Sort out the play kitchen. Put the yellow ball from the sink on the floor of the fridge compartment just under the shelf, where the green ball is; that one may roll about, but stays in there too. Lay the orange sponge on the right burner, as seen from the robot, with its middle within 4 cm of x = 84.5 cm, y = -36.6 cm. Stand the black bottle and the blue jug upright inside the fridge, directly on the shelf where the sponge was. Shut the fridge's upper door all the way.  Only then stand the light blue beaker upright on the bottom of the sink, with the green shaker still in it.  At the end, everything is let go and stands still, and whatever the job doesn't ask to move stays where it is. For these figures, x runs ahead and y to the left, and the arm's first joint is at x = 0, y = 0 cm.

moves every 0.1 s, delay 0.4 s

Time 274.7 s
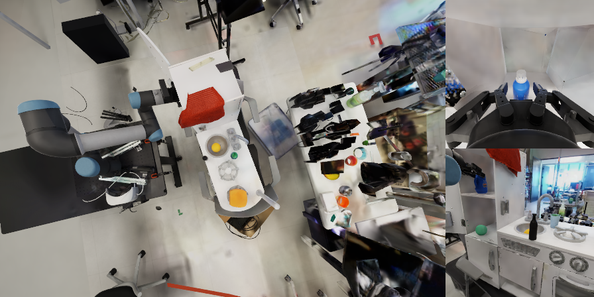C584 R459714350589534532534500406060

R443516436
R463523424
R484531413
R498535405500500501500
R507539400
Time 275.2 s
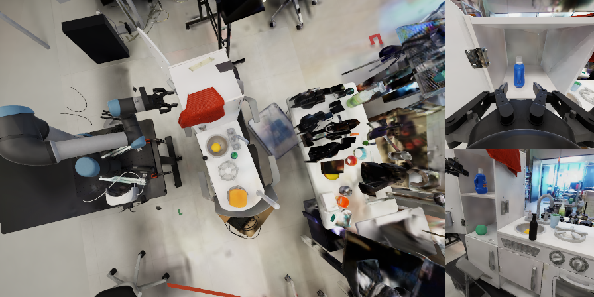C584 R434714338588534532534500406060

R511540397
R514541396499500501500
R515541395
R518543396499500502500
R521545397
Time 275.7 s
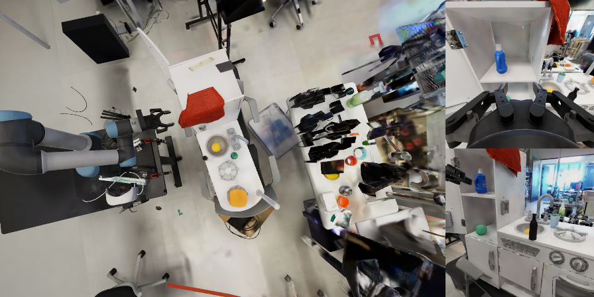C584 R429722316588535532534500406060

R529548403
R536551408
R542550422
R546548435
R540540452
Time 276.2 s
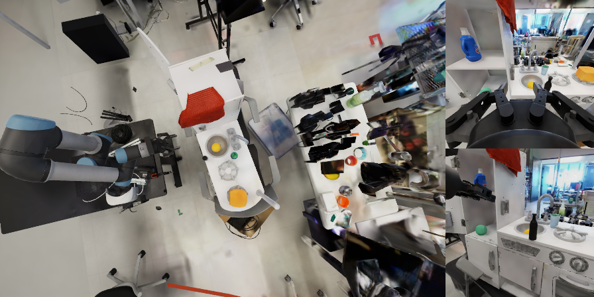C584 R436735281588536531533500406060

R534532466
R523521479
R514513488
R508507493
R504503497
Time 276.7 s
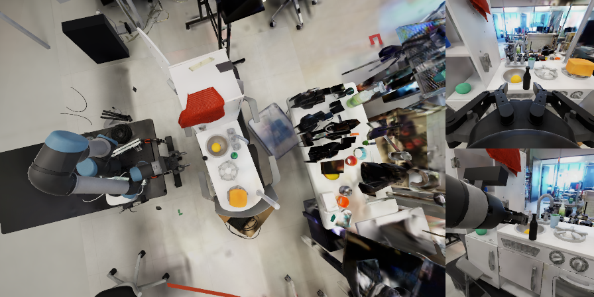C584 R447748261588537531533500406060

R502501498
hold
hold
hold
hold
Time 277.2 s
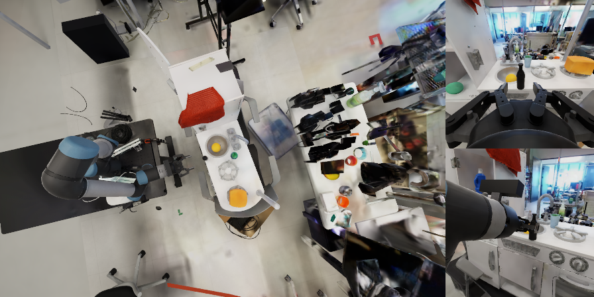C584 R453754256588537531533500406060

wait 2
R508505503
R516509506
R530516510
R540521514
R543522515
R543522516
R537518514
R531515512
R523511510
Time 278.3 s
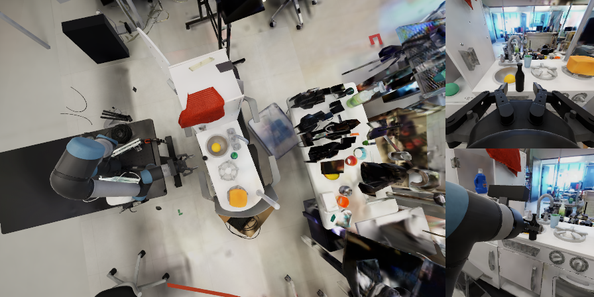C584 R458756256588537531533500406060

R517508508
R511505506
R506503504
R503502503
R502502502
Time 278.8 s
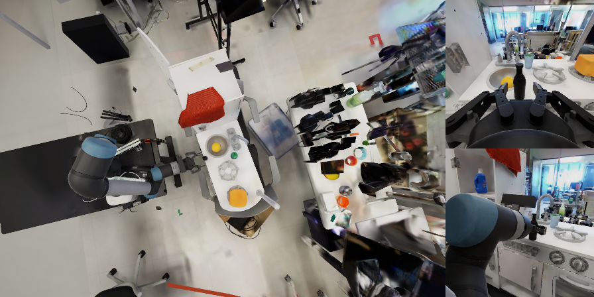C584 R470762260588537531533500406060

R501501502
R501501502
R500501502
hold
hold
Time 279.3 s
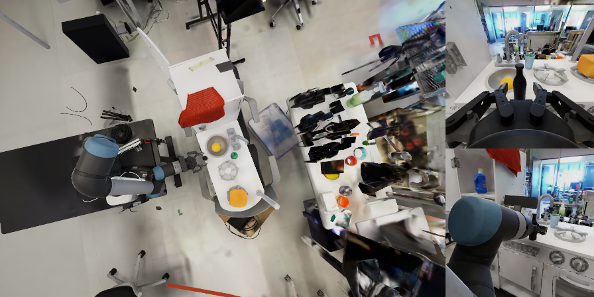C584 R472763261588537531533500406060

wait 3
R500500500500499501460
R500500500500499501460
R500499499500499500460
R500498499
R500497499500500499460
R500498499500500500463
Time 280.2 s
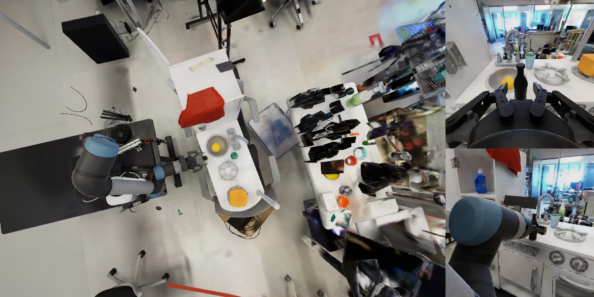C584 R472763262587537531534500406060

R500487499500500500471
R500477499500500500471
R499456500500500500472
R498439501
R487432509
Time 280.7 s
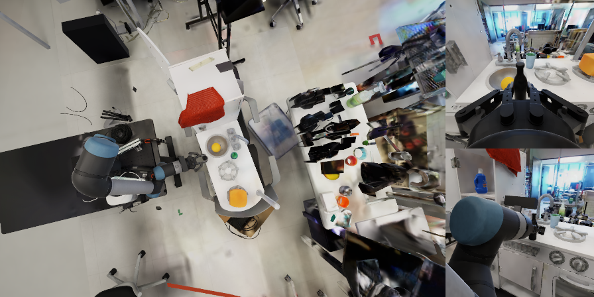C584 R472763262587537532534501406029

R476430517
R456437531
R440444543
R430450556
R425455565
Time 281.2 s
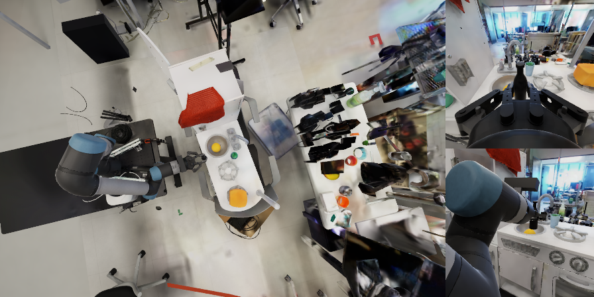C584 R471749262587537532534500406028

R427459576
R431462584
R442466591
R452470596
R469478594
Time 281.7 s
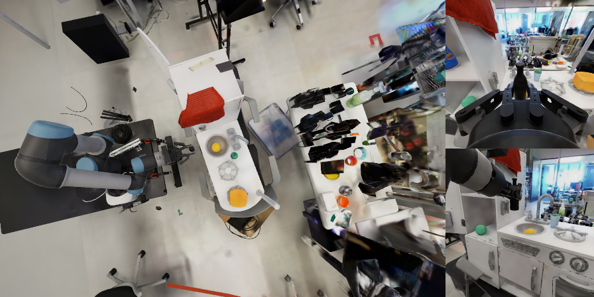C584 R457733273587537532534500406028

R484485590
R495491574
R501496559
R503499539
R503501524
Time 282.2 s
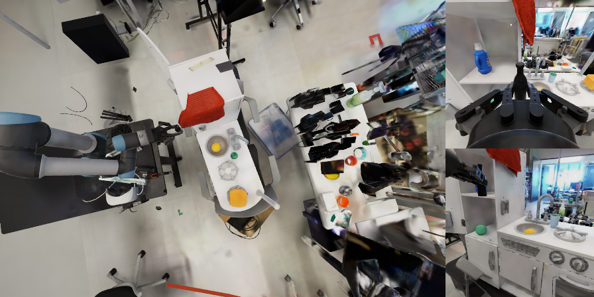C584 R438721302587537532534500406028

R502502514
R501502507
R500502504
R500502502
R500502501
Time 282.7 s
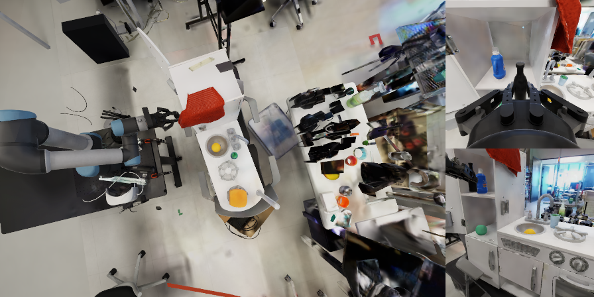C584 R438719317587537532534500406028

hold
hold
hold
hold
hold
